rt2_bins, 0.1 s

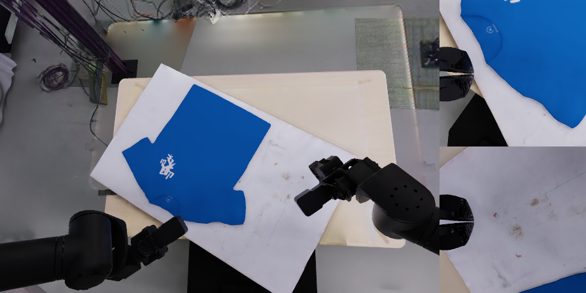R 387 -198 77, 18 11 -98, 79 57 21, 0. L 194 242 81, 13 -10 -99, -83 -55 -6, 0. Camera 297 -3 881, 20 12 -97, 2 -99 -12

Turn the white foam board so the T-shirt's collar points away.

0 137 127 128 125 126 135 255 120 120 127 125 130 136 254
